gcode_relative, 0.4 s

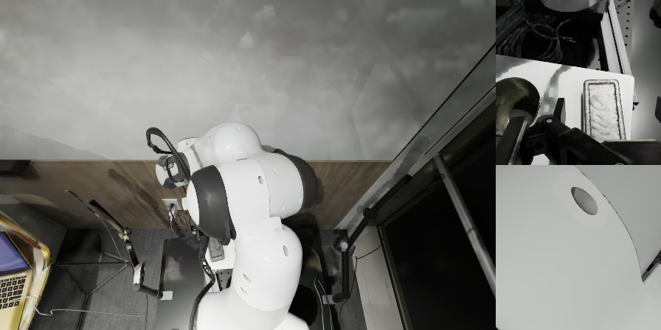R 283 124 140, -73 -19 -66, -25 97 0, 88. Camera -2 6 1054, 54 -1 -84, -2 -100 0

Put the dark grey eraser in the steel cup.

G91 G1 X-0.9 Y-0.5 Z-38.9 A0.3 B0.1 C0.3 S87.3
